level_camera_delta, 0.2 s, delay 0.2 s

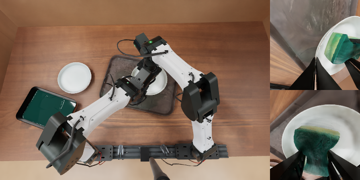R 54 709 310, -2 100 -1, 71 1 -70, 46. L 16 704 216, 18 95 27, 49 -32 81, 3. Camera 794, -1 95 31, 100 1 0

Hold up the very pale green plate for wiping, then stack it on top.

R516501489498469501495 L499497504502499501497
